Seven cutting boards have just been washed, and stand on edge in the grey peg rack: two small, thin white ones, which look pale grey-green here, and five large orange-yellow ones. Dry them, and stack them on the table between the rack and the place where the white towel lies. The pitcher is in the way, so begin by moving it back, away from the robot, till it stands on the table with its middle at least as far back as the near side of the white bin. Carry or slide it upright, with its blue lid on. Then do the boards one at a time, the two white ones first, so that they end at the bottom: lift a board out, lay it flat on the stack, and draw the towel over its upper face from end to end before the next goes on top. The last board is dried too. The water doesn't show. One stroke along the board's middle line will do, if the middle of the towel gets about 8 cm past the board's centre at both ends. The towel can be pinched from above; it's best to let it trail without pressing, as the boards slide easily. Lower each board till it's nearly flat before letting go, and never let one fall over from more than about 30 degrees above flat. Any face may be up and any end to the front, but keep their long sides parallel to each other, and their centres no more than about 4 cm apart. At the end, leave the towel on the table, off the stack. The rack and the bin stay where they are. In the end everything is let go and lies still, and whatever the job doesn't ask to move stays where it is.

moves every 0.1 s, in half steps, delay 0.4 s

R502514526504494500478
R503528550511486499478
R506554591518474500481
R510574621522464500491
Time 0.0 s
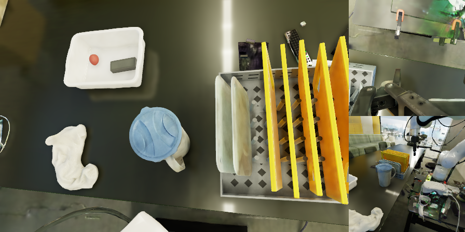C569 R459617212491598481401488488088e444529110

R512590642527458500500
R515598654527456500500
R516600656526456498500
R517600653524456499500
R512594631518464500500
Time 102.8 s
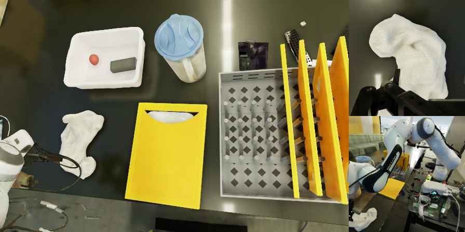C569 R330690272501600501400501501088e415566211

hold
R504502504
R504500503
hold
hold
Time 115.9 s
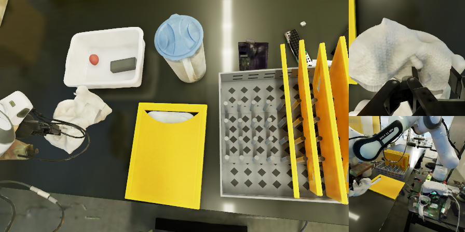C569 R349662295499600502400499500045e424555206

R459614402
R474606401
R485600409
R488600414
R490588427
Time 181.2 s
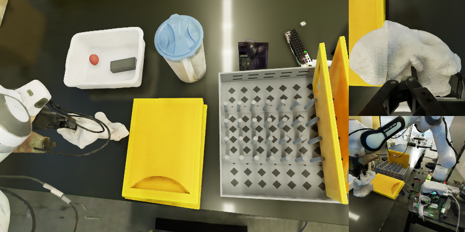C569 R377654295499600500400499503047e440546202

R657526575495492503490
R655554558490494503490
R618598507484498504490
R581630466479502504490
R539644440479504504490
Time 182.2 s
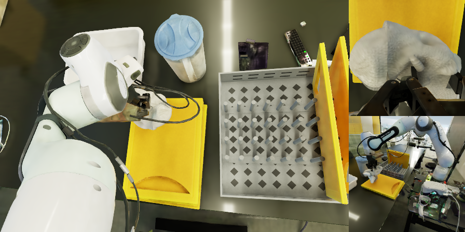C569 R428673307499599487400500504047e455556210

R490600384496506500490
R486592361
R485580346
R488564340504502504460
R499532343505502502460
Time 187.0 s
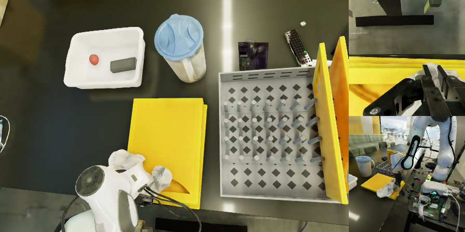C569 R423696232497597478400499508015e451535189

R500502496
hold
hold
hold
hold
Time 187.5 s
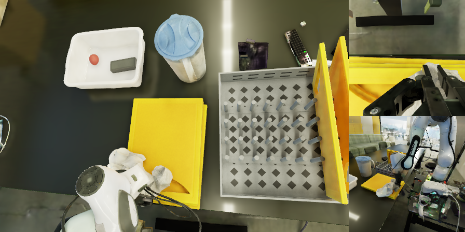C569 R423696232497597478400499508015e451535189

R489474505504498500490
R478446514508498498490
R460400527515496499490
R448358540521494498490
R445330550525492496488
R448316556527490491488
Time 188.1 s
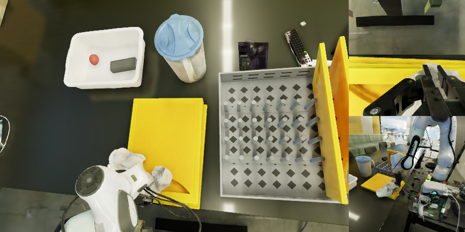C569 R422696232497597478400499508014e450534187

R436330568526492489488
R421348578522492491490
R399386594517496494490
R383416604512500496490
R375454615506502499490
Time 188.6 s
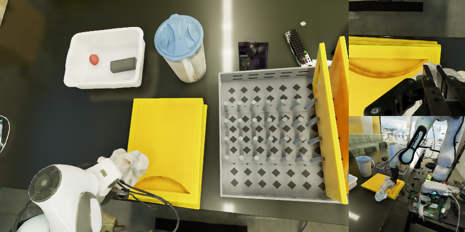C569 R407672243497600491400497504013e441526173

R366484624
R359506632495504503490
R357518638493506504490
R355520643493506504490
R354518646495506503490
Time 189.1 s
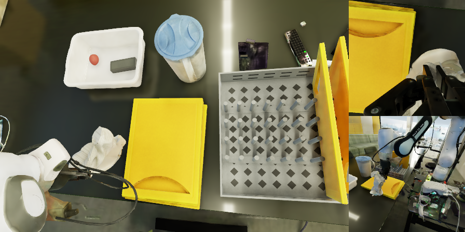C569 R389656258501600503400501499012e437526170

R352514647496506500490
R351508648497506499490
R347522632
R343538615
R365574557
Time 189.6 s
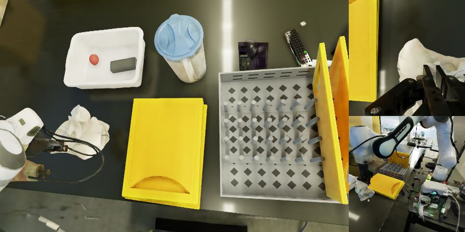C569 R364659279499600501400499499012e434542196

R390600509500506500490
R428612460501506502490
R457610432503506501490
R477602429505506502490
R491596426506504504490
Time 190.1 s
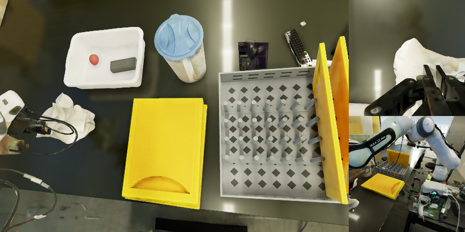C569 R338669294500600499400500499012e418565211

R496590435506504504490
R499588440506504504490
R500578451505504502490
R496568462504504503490
R494534483504504504540
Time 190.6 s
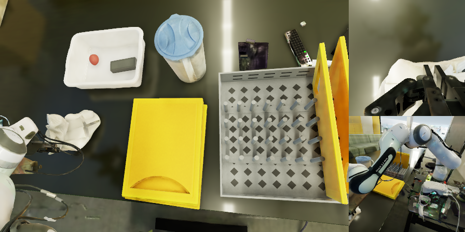C569 R330695279501600498400501499012e411574213

R495510498504504504540
R498496510504506504540
R495484516506506504540
R491476518506504504540
R490474516506504504540
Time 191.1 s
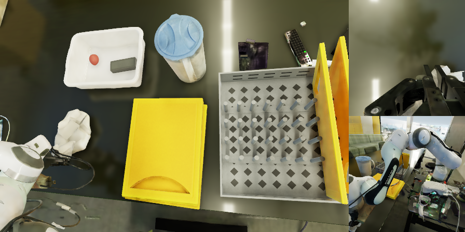C569 R330711268501600498400501499017e408577213

R492474515504504503539
R496478511503502501530
R498484505503500501520
R501492502500500500512
R503498496
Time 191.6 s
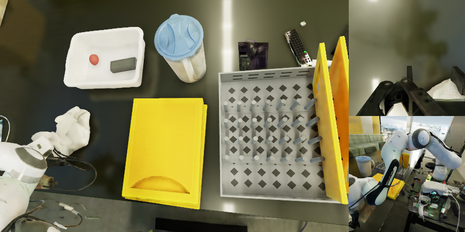C569 R330712269500600499400500500063e408578213

R504502494
R504504494
R504504494
R503502496
hold
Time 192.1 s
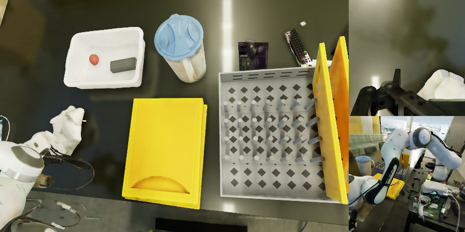C569 R329709271499600501400499501088e408577212

hold
hold
hold
hold
hold
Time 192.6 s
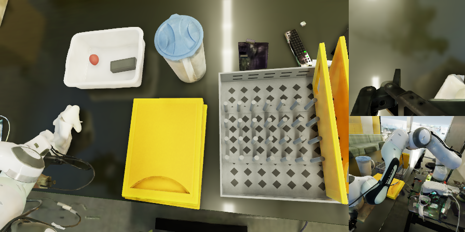C569 R330709270500600500400500501088e408577212

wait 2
R501468497
R504438498
R513386498
R521346496
R555326493501498497460
R587324490503496496460
R636360489504496494460
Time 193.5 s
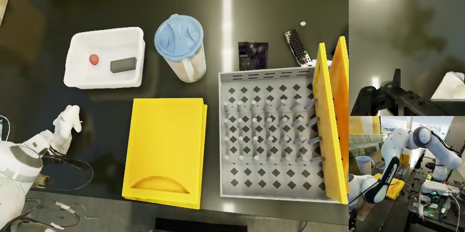C569 R329706271499600500400499501088e410574212

R669396488504496494461
R693430487504496494471
R698450487504496494480
R691456488507496496490
R686456491508496498500
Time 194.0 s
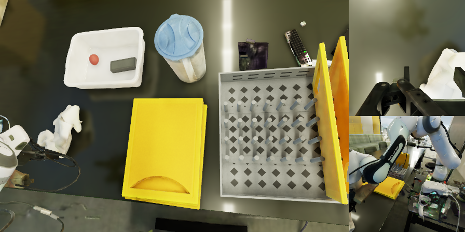C569 R339678273500600502400500503061e419555205

R682454493511496499500
R682450497511496499500
R683448499513496498500
R682448500513496498500
R681448502513494498500
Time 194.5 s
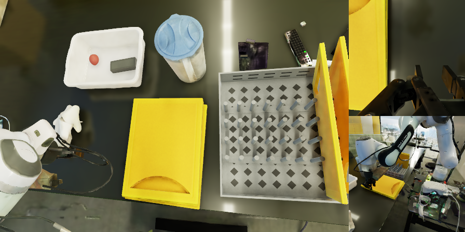C569 R376669273506600503400506503035e433539193

R679450503513494498500
R678450506513494498500
R676450507514496497500
R675450510514496497500
R674450511514494497500
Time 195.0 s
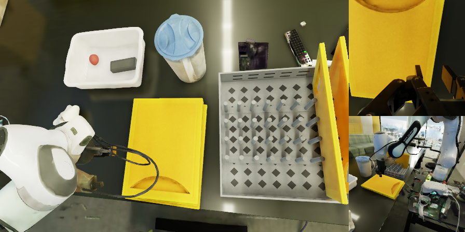C569 R411662273510599507401510503035e441529179

R673450513513494498500
R674452515513494498500
R673452518514494497500
R674452520514494497500
R674454520513494495500
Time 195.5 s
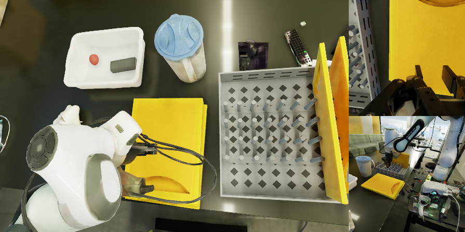C569 R446655274514598511401514504035e445525169

R675452523513494495500
R678450528513494495500
R680450532513494495500
R683454537513494495500
R687460542512494494500
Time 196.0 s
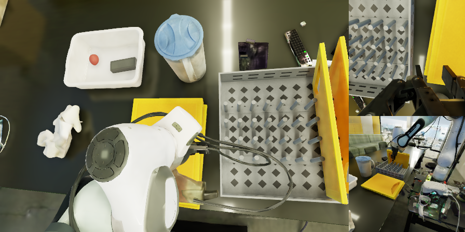C569 R480647273518597515402517504035e449524165

R690472547512494494500
R694482552511494495500
R697494557511494495500
R702504561509494495500
R685514563507494496500
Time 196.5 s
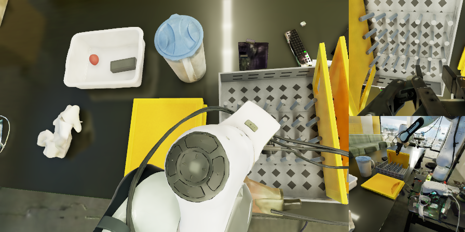C569 R516638273521596519402520505035e456525166

R669522562505494497500
R628530558505494497500
R596534552504494498500
R560524543502494499500
R539512536504494498500
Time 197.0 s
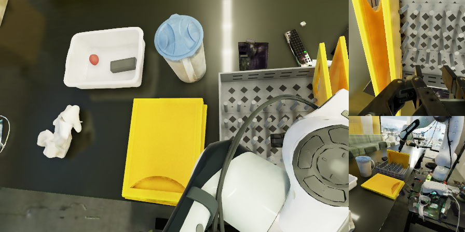C569 R546637276522595523403522506035e466530174

R526500529504496498500
R521494523
R519492520
R518494518
R515496517
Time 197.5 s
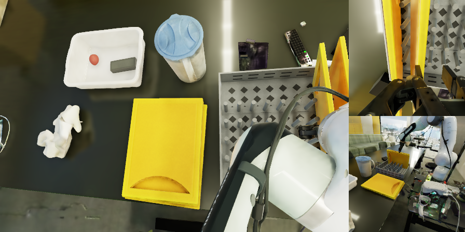C569 R558643280522595523402522505035e474537181

R513500512
R510504506
R504504503
hold
hold
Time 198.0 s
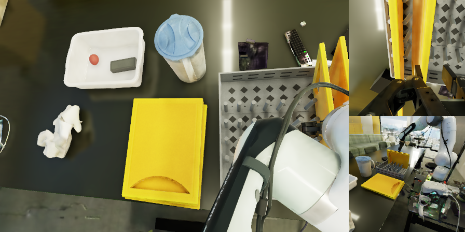C569 R560641283522594525403522504035e475537182

R497496499
R497496499
R496496497
R496498497
R496498497
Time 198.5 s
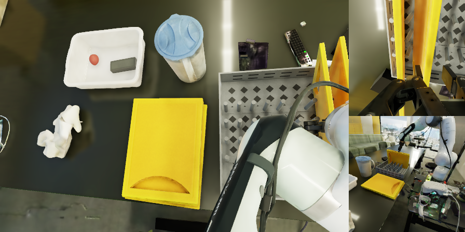C569 R561642283522594525403522504035e476538183

R498498496
R498498496
R498498496
R498498496
R496498497
R496498497
R496498497
R496498497
R496500497
R496502497
R496502497
hold
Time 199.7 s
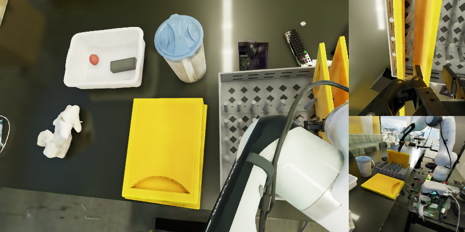C569 R561642284523594525403522504035e476538183

hold
hold
hold
R471492501
R442484500498502501500
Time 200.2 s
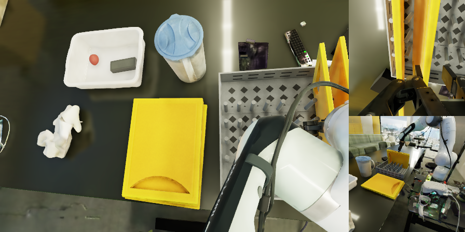C569 R560642283522594525403522504035e475538182

R392478499496504502540
R352474496496506504540
R327486491493506504540
R317500483491506505540
R317516479491508505531
R321526479491508505522
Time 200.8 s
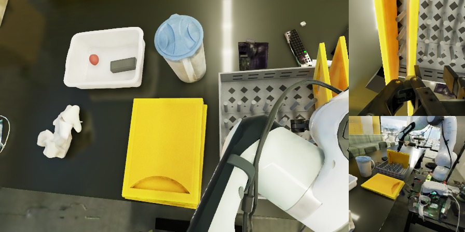C569 R551641285521594525402521504043e472536181

R322530481491508505513
R325532486492508502500
R324530489492508502500
R325530490492508502500
R326528492495508503500
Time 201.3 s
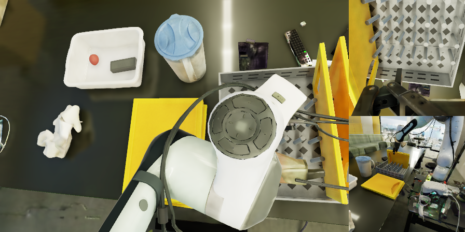C569 R516642285517596521402516506086e459529176

R328528493495508503500
R331528494494508501500
R330528497492506502500
R331530498492506502500
R331532503494508501500
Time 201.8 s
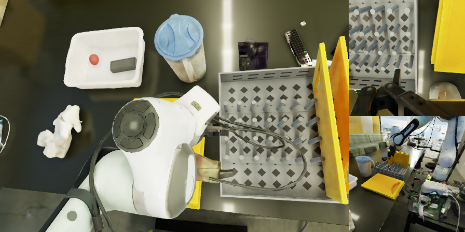C569 R480649285514598517401513509088e451527173

R331536507494508501500
R330540510492508502500
R328542515492508502500
R328542523492508502500
R325544526493508504500
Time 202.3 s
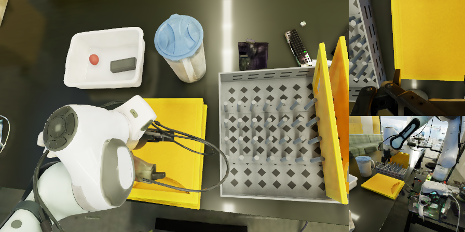C569 R446653283511599513401509512088e445527175

R324546529493508504500
R322546530493508504500
R320546531492508502500
R319546532492508502500
R317548532492508502500
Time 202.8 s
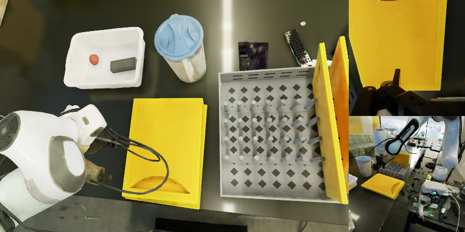C569 R412659281507599509401506515088e438530181

R317550532495508503500
R315550533495508503500
R315552533493508504500
R313552534492508502500
R318552534493510504500
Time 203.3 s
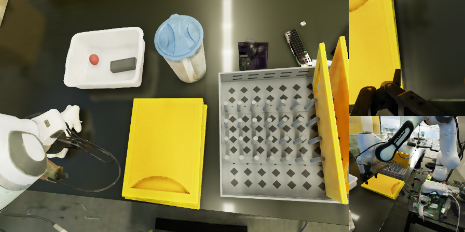C569 R378665281504600505402503518088e428538191

R320554535493510504500
R347554535495508503500
R371554534496508502500
R396554533496508500500
R412552534497508499500
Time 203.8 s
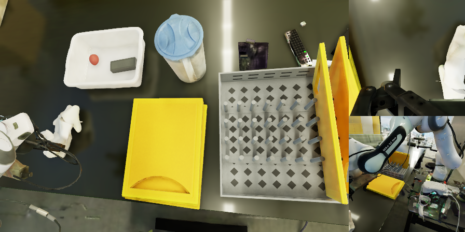C569 R344671281501600502402500520088e414552200

R422552533497506499500
R426552531499506498500
R449540528499506498500
R469530527501506497500
R486520525502506499500
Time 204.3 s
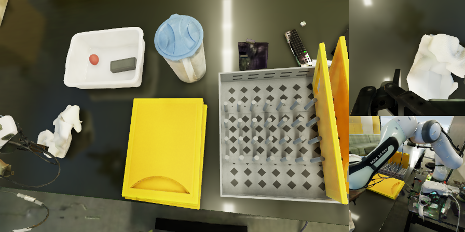C569 R322678282499600500402499521088e403567204

R497512526501506497500
R502510521501506497500
R503510519501506497500
R498508519
R497504515
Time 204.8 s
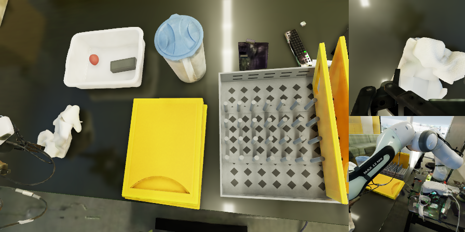C569 R314683283499600499402499521088e397577206

R496498513
R497494508
R500494504
R501496502
R502498499
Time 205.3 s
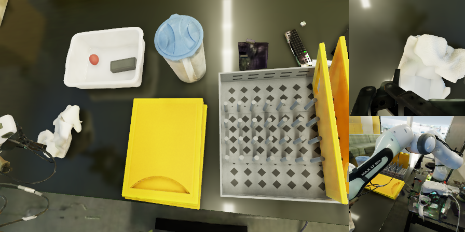C569 R315685285500600499403500524088e397580206

R503500496
R503500496
R503500496
R503500496
R503500496
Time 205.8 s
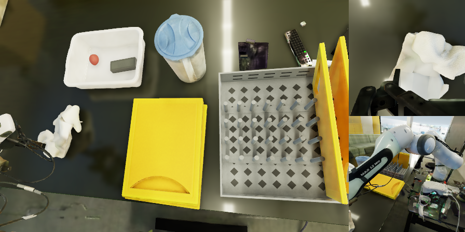C569 R314684286500600500403500524088e396581206

R503500496
R503500496
R503500496
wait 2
R502496499
R500496500
R501496502
R498502501500484500500
R495508498500468500500
R490516498498446501500
R485524497499434503500
R480530497497426504500
R479536497497424504500
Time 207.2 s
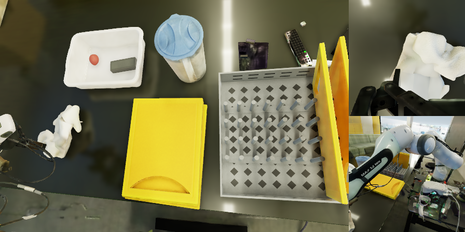C569 R315685286501600500402501522088e396581206

R476540501496422504500
R474540506496422506500
R472540512496422506500
R473542514496422506500
R473548514496424506500
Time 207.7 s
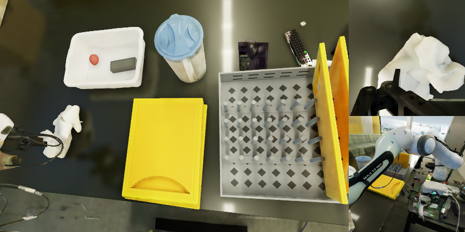C569 R314687284503600501402503482088e396583206

R475556513496426506500
R480578513496446506500
R485596514496464506500
R486604516496480506500
R484602517499488507500
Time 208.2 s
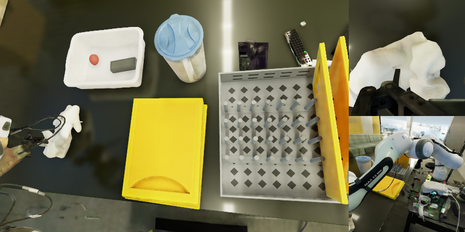C569 R311693283502600501421502439088e395589207

R480594519501492506500
R480584519502494508500
R481558521504496507460
R487544513501496506460
R492536506500496504460
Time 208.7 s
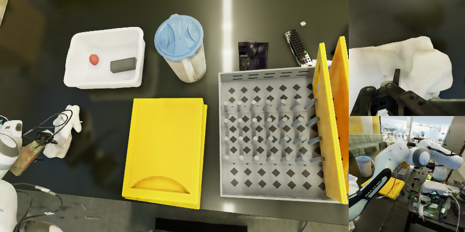C569 R311708282503600498433501426088e393600207

R494538496497496504460
R494540492496496502460e493556486
R496540493496496502460
R496540493495496503460
R496540493496496504460
